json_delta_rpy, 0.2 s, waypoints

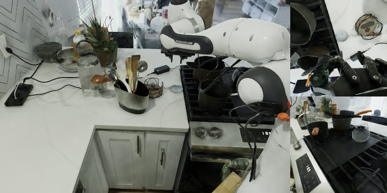R 641 -213 259, 19 -29 -94, 81 59 -2, 43. Camera 30 471 762, 61 -47 -64, -61 -79 0

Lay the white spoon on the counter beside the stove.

{"arm": {"position": {"x": -10.6, "y": 102.0, "z": 10.9}, "rotation": {"roll": -0.4, "pitch": -0.3, "yaw": 22.0}, "grip": 0.44}}
